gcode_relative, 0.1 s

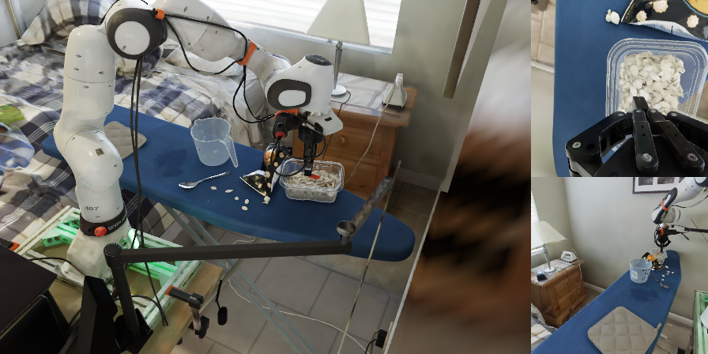R 362 -457 89, -3 1 -100, 96 27 -3, 2. Camera -690 -792 914, 72 32 -61, 41 -91 0

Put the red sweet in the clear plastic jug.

G91 G1 X0.0 Y0.0 Z0.0 A-0.1 B0.0 C-0.2 S0.0
